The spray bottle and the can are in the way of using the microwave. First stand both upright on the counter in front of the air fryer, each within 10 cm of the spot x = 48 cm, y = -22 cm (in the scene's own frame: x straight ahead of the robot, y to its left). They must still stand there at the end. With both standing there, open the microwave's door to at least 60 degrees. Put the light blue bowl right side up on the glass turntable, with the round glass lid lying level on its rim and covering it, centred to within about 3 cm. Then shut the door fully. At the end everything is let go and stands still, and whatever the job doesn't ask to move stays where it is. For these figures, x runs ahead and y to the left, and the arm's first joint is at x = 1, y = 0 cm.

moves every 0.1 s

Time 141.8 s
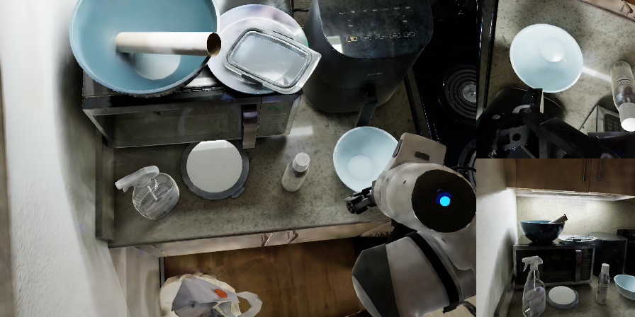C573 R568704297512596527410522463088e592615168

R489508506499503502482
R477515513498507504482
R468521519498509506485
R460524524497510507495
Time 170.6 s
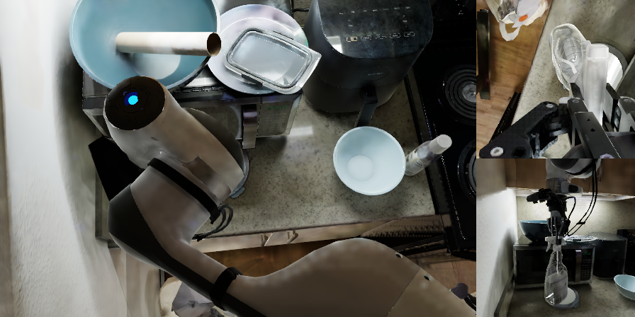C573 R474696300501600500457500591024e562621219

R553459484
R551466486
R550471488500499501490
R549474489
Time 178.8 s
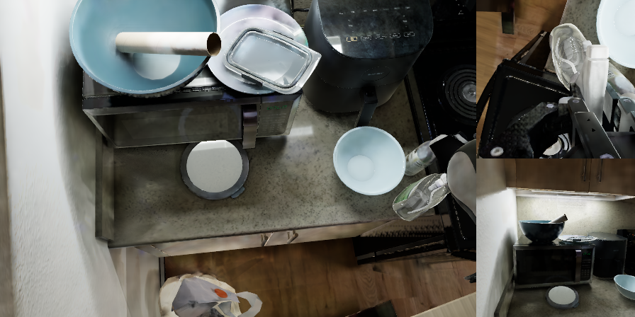C573 R612717305502600498459503591024e592612194

R500515500502500502490
R500510500502500502490
R499505500502500502490
R499502501503500502490
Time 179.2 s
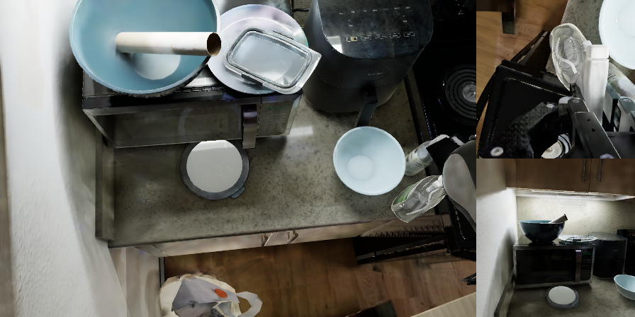C573 R612720305502600497459503591024e592612196

R499502500503500502538
R499502500503500502538
R499502499502500503537
R497504496501500503529
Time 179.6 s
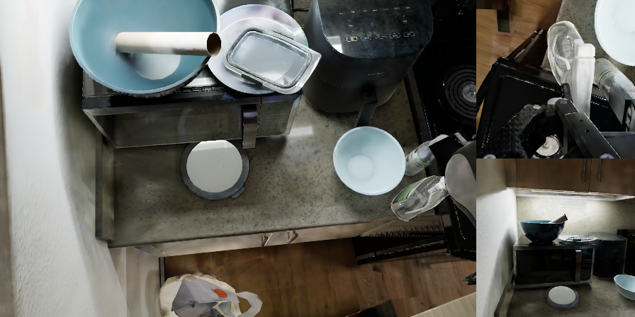C573 R613719306501600500459501591046e593612195

R496482495500500502520
R496459495499500501512
R496460495
R497469496
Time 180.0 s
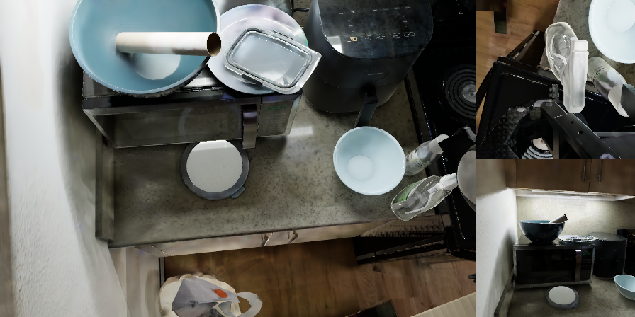C573 R613712306500600502459498591062e593612192

R497485496
R497497496497500499500
R497502497496500499500
R497502497496500499500
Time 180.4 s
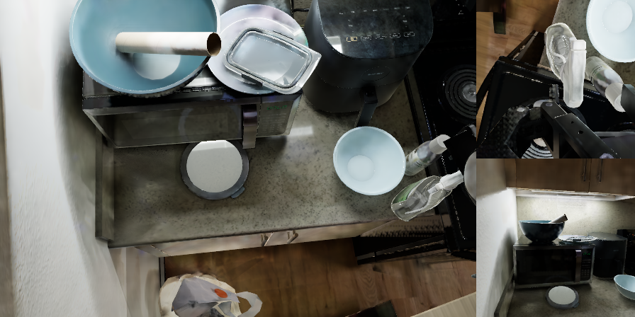C573 R612708305499600502459498591062e593612189

R498502498497500499500
hold
R501501502
R502500502
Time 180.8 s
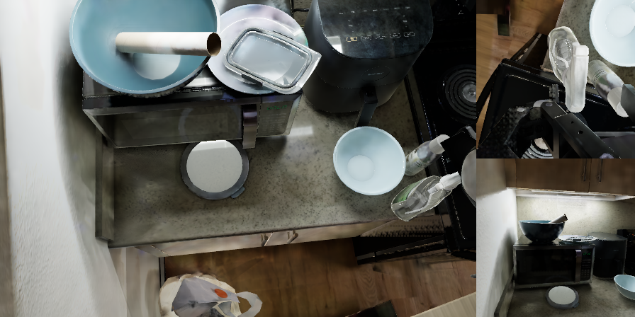C573 R612708305499600500458499591062e593612190

R502500502
R502500501
hold
hold
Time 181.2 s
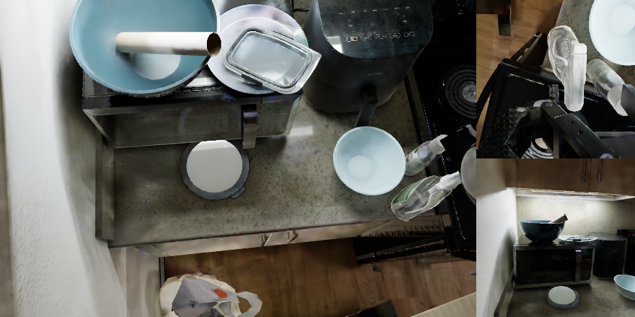C573 R612709305499600500459500591062e593612191

hold
hold
hold
hold
R486494497501498500500
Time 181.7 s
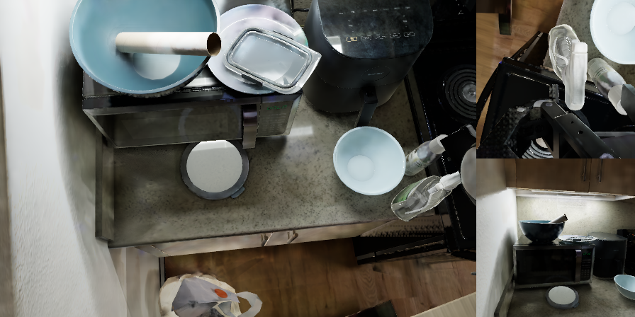C573 R612709305500600500459500591062e593612190

R473488495501496499500
R461483493502495499500
R454484496504491499500
R452488500505488498500
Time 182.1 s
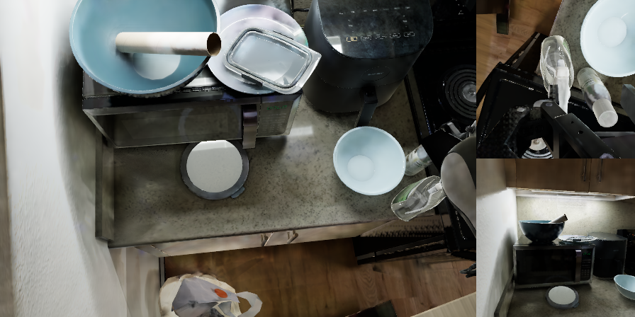C573 R601705306501600501453500588062e592612189

R452494502506486498500
R467500500505489498500
R468502503506489498500
R466503507507487498500
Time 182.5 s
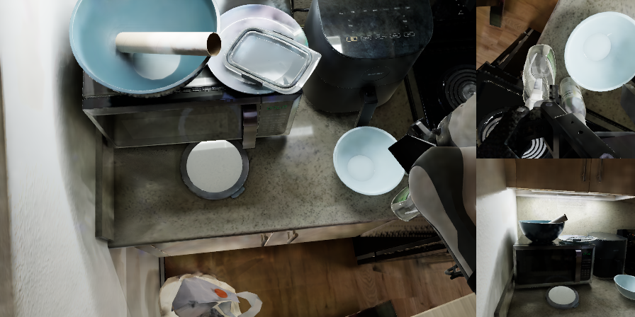C573 R589703308504600504443499582062e591612187

R459502509508484498500
R468502507507487499500
R467503508507486499500
R466503509508484499500
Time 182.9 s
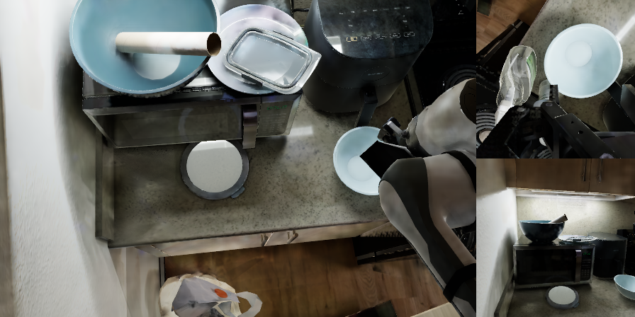C573 R578703311506599510433497574062e590612188

R460503512508482498500
R468504509506486499500
R466504510506485499500
R465505512507484498500
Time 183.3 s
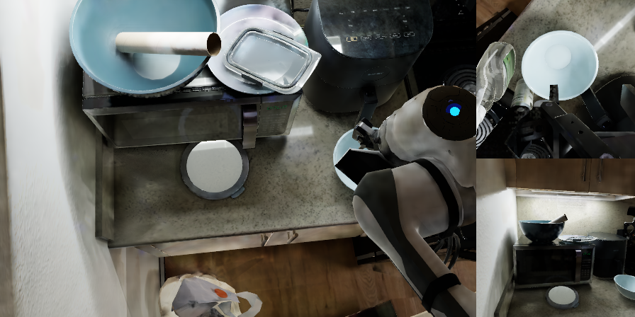C573 R568703313507598516424495564062e589612188

R459505515507482498500
R468505511506486498500
R466505512505485498500
R464503515506484498500
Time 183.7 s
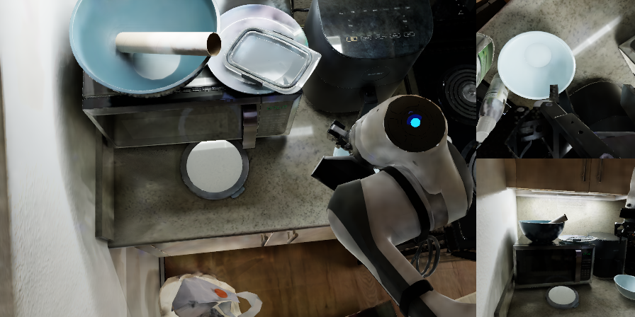C573 R557704315507597522416494553062e588612190

R458502518507482498500
R467502516506486499500
R465502516505485498500
R463502517506484498500
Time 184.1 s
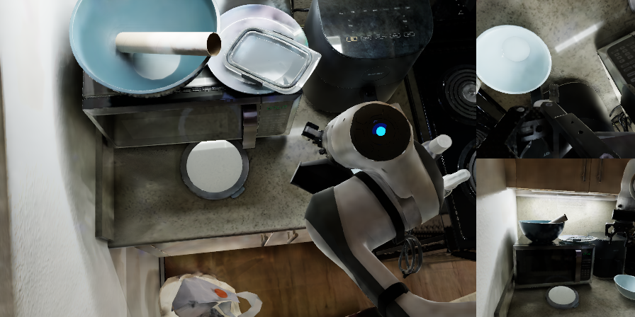C573 R546704319506596527409494541062e586612193

R457501519507482498500
R466502516505486498500
R465502516505485498500
R462502518506484498500
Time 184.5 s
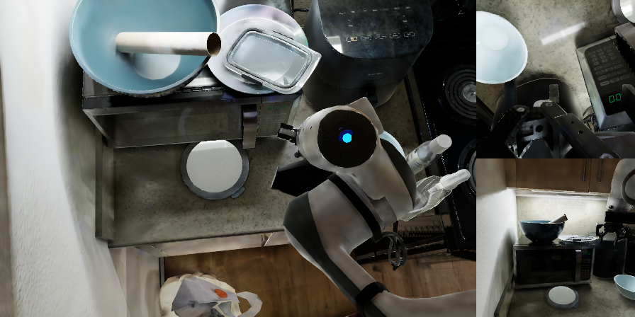C573 R536704322505594533404495528062e583612197

R456501520507482498500
R465502516505486498500
R463502516505485498500
R461502518506484498500
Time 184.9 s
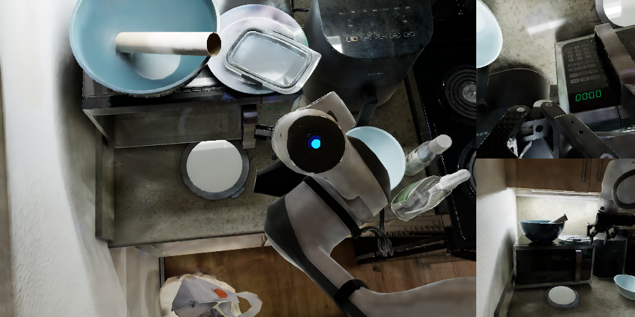C573 R525704325503593538401497515062e580613201

R460501518506484498500
R460505519506484498500
R463508519505485498500
R471508518504488499500
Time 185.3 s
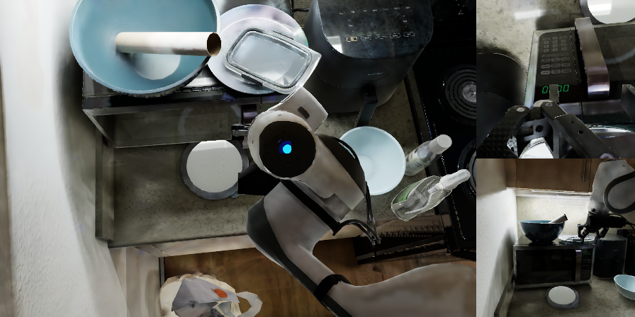C573 R514705329500591542400499502062e577614206

R478512518503490499500
R483513517503492500500
R486513516502493500500
R489510513502494500500
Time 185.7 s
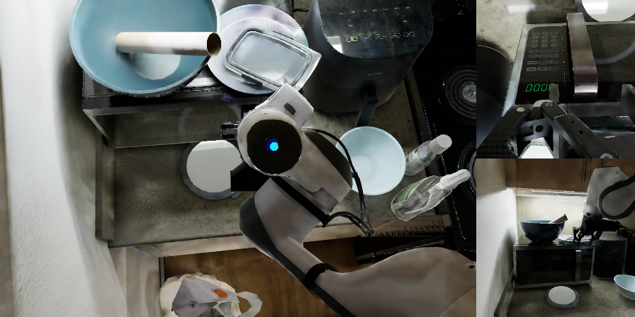C573 R510708332499590543400500497062e575615211

R492509511502495500500
R493508510502496500500
R494508510502496501500
R495509510502497501500
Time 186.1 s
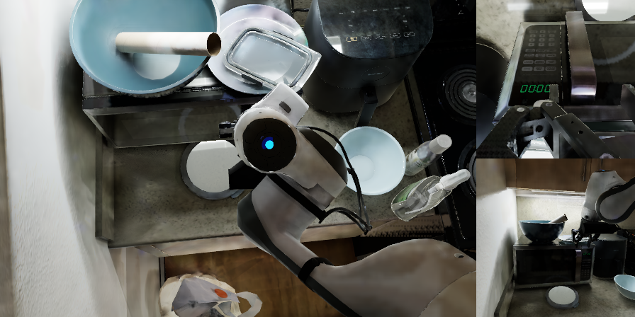C573 R509711334499590543400501495062e574616213

R495507509502497501500
R497507509501498501500
R497506509
R498504508
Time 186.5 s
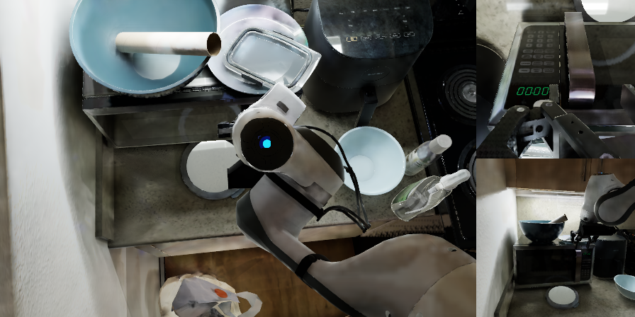C573 R508713334499590543400501494062e573617215

R498503507
R499502507502498502500
R499501506502498502500
R500501506
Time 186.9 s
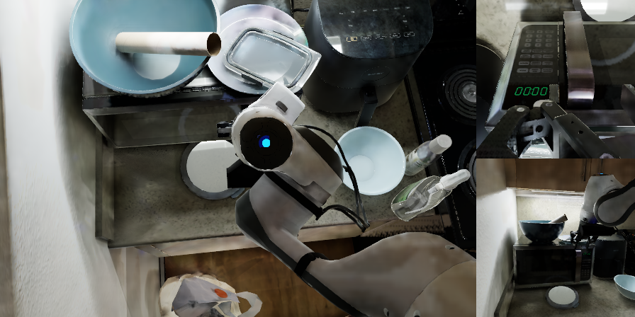C573 R508713335498590544400501494062e573617215

R500501506
R501502505
R501502502
hold
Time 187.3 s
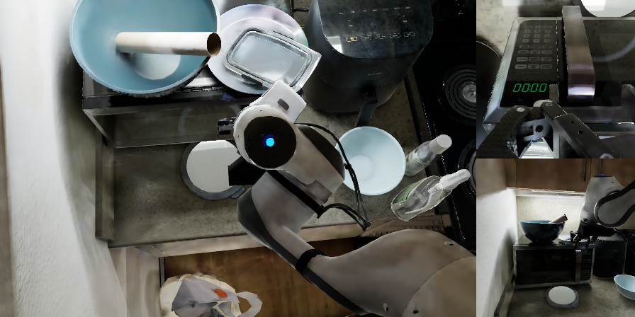C573 R508713337497589545400500493062e572617216

hold
R501500498
R501499498
R501499498
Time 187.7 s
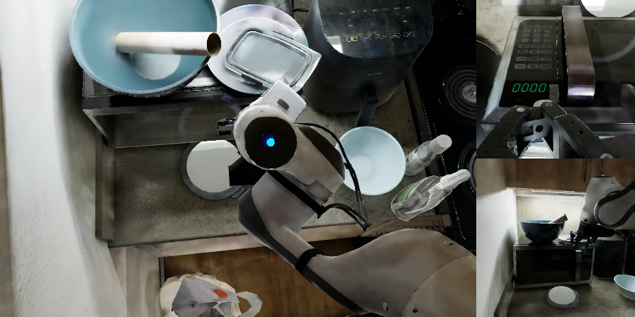C573 R508714337496589545400500492062e572617216

R501499498
R501499498
R501499498
R501499498
R500509504
R499520509
R499531515
R497539520
R496532517
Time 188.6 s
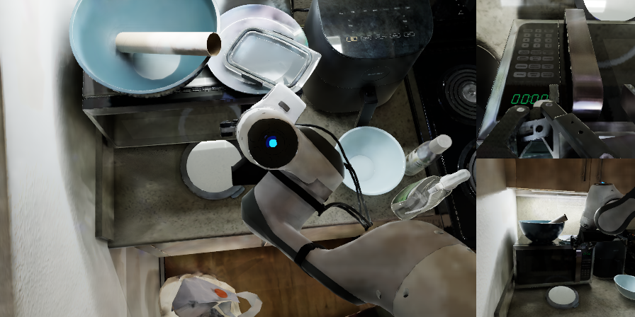C573 R509719338496589544400500491062e571618219

R495521514
R494509511501502500460
R494501510501502500460
R495499509501502500460
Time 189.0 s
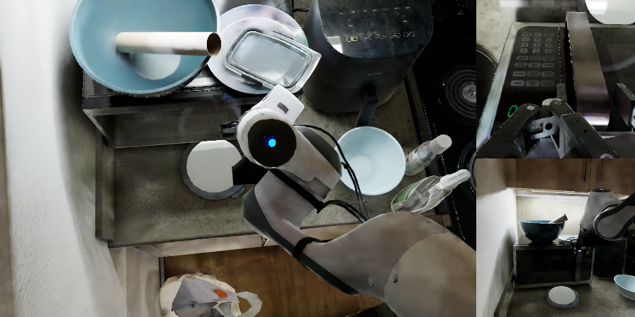C573 R509724340496590544400500491045e570620222

R495500508501502500460
R496502506500502499460
R498503505500502499469
R498503505500502499468
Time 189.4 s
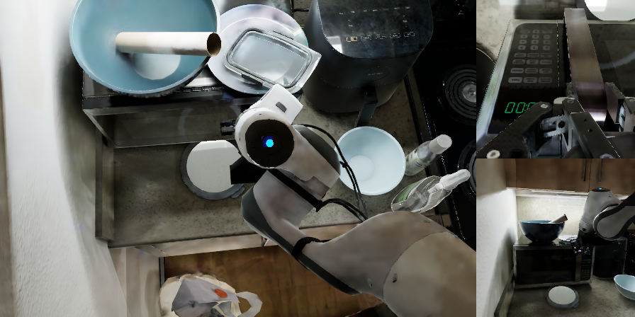C573 R508724340496589545400500492032e570620222

R498503505500501499468
R498503505
R498503505
R498503505
R498503505
R497503493499505500490
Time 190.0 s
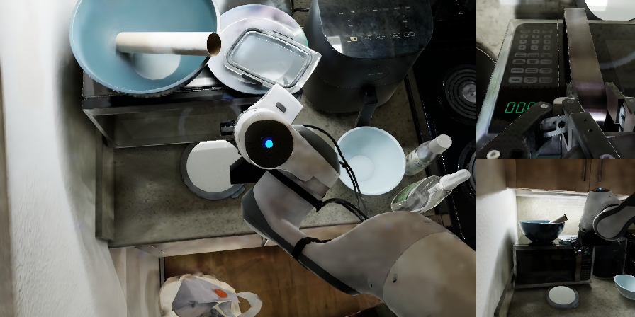C573 R508724340496589545400500492032e570620222

R496503480499509500490
R494503465499514500490
R491503451498517500490
R491503450498515500490
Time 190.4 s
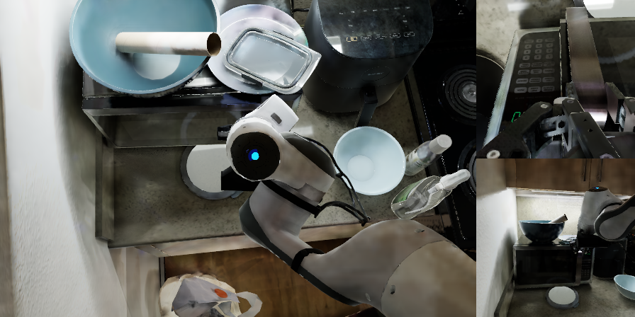C573 R507724335503589546400501504032e570619220

R487503445496515501490
R484503444494515502490
R483503445494515502490
R480503443491515503490
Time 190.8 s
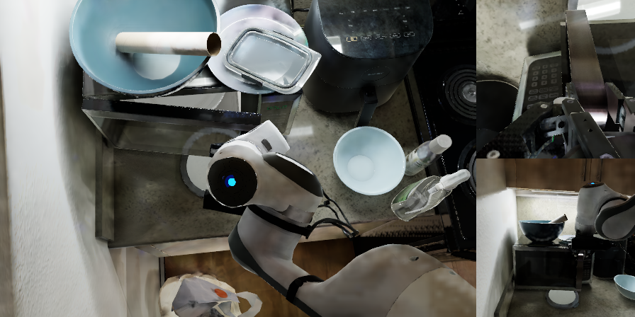C573 R505724323509590542402501518032e570617214

R477503441489516504490
R475503442488515504490
R472503442488515505490
R470504443488515505490
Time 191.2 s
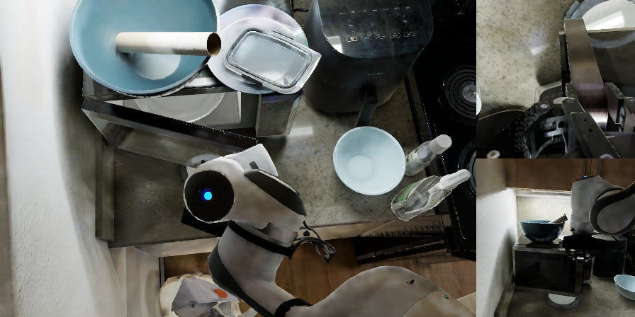C573 R500723309512594533406500534032e570616210

R469504446488514505490
R467504447488514505490
R464504448487515506490
R464504451488515506490
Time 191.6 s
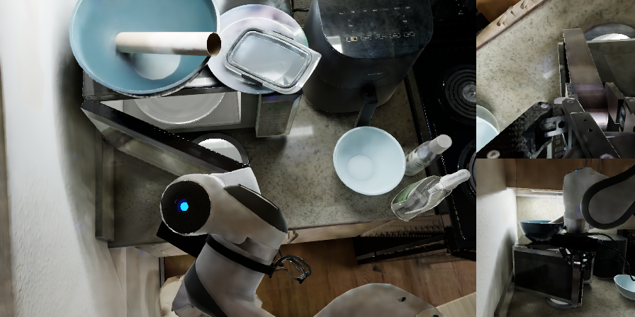C573 R492723296512597523413499549032e569616209

R462504453488515507490
R461504455488515507490
R461504458488515507490
R458505459488515507490
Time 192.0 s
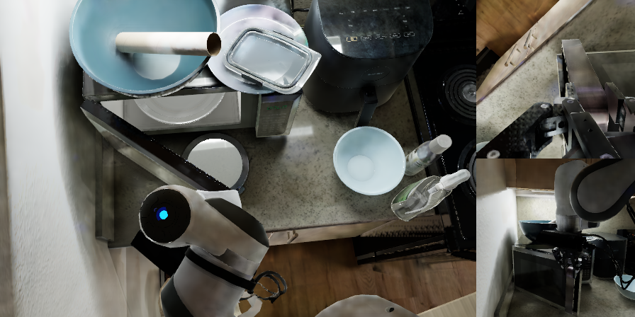C573 R483723285508599513421499561032e567616208

R456505460488516508490
R457505463489515508490
R455505465489515508490
R454505466490516508490
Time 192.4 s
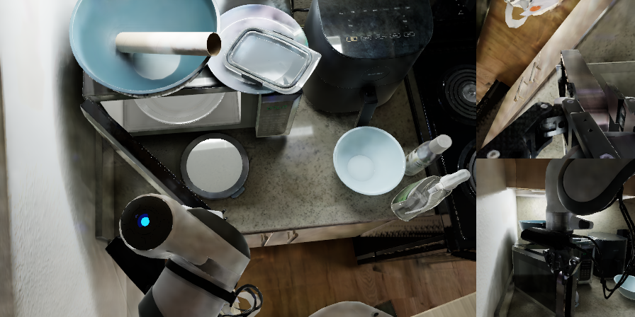C573 R472723275502600505432498573032e564617209

R455505469491515507490
R453505470492516506490
R451505472494516504490
R457505476495514503490
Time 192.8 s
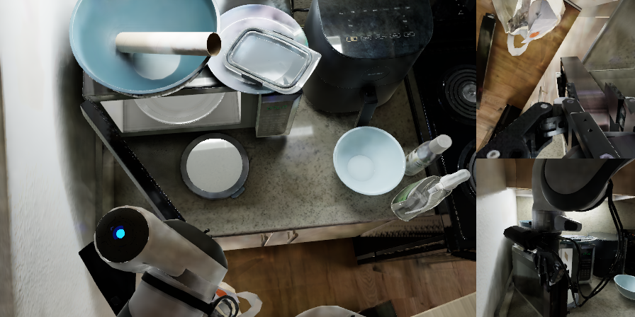C573 R460723268498600501444498583032e560619210

R455506478495514503490
R454506479495514502490
R465506485496510502490
R477506490496506501490
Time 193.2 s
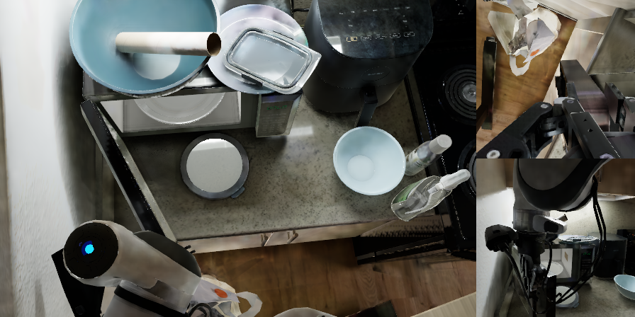C573 R449723263495600500455498589032e556621212

R489506495497503500490
R495506497497501499490
R497506498497500499525
R497507498497500499525
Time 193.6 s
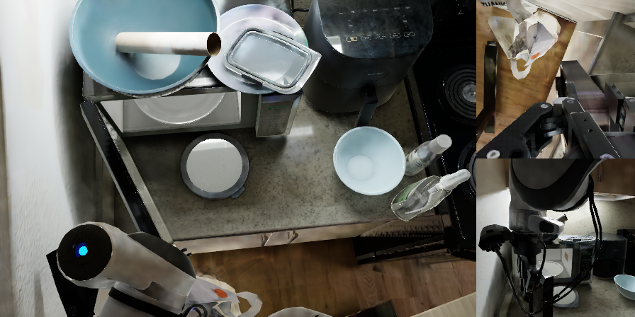C573 R448723263495600500456498590035e554622213

R498507498497500499525
R499505498497500500518
R500484497498499500509
R500463496
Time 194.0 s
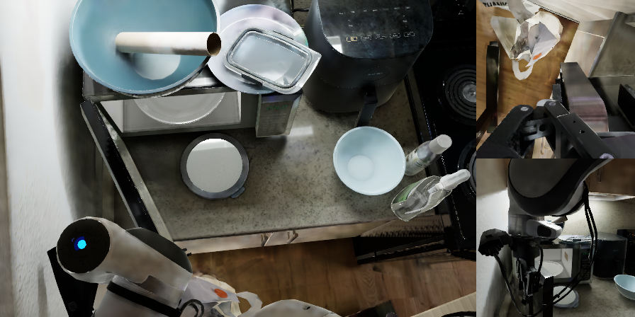C573 R447726263496600498457500590057e553623214

R501447495
R503438494
R505452492
R505469491
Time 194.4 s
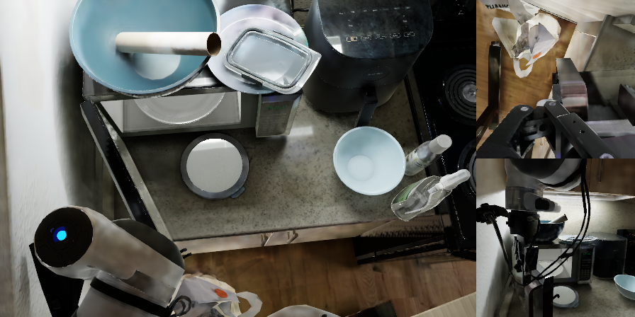C573 R446711264495600498457499590057e555622213

R506486491
R505495491
R505497491
R505497491
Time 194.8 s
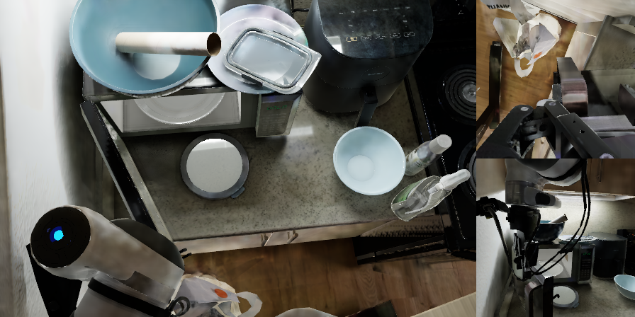C573 R446709264495600498457500590057e555621212

R505497493
R505497495
R505497497
R505498498
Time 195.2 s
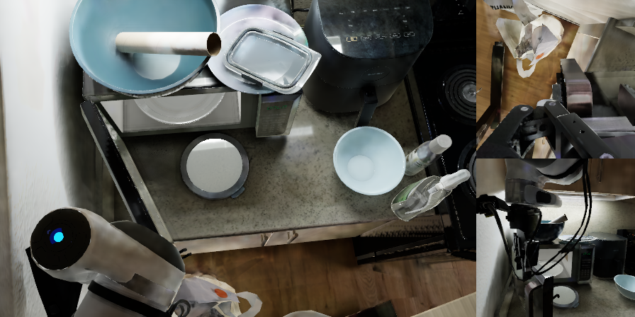C573 R446708262495600497456501590057e556621211

R504499499
R502500500
hold
hold
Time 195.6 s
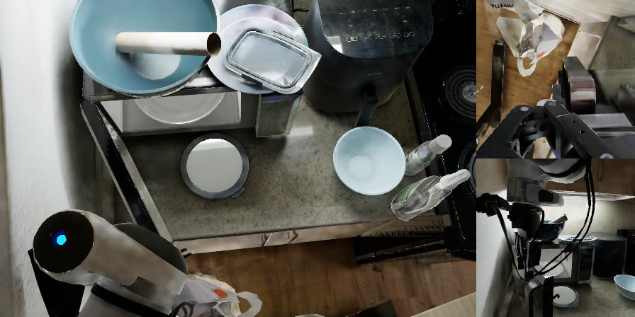C573 R447708262495600497456501590057e557620211

R499501501
R498500501
R498500501
R498500500
R498500500
R498500501
R498500501
R498500501
R510497510502498498491
R522493518504496495491
R534489526506494493494
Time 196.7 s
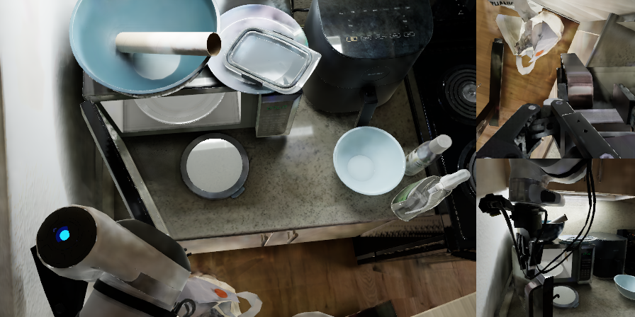C573 R449708264496600498454500589048e557620211

R532490522506495492500
R536489523507494491500
R540489523508493490500
R545489527509492489500
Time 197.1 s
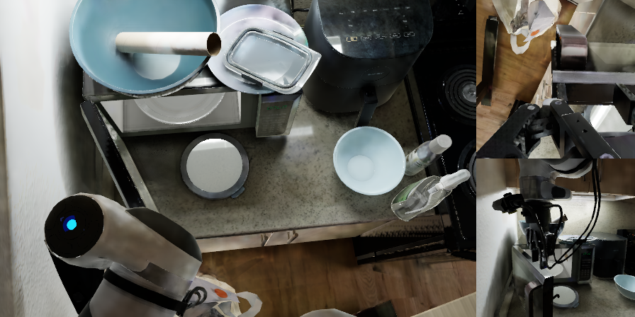C573 R458705271503600503448499586049e560619210

R538491521507494491500
R539492522507494491500
R542492524508493490500
R546493528509492489500
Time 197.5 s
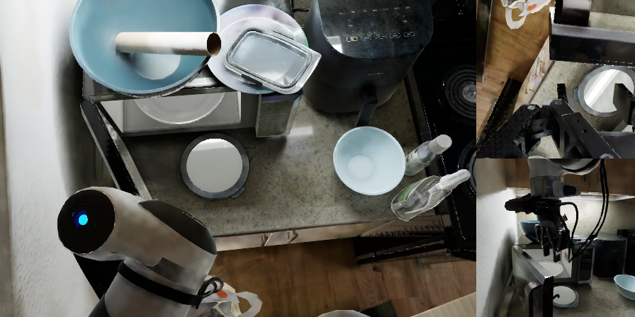C573 R467703277509599509443498582049e563618209

R549494530509492488500
R551496530509491488500
R550497529509491488500
R550500528509491488500
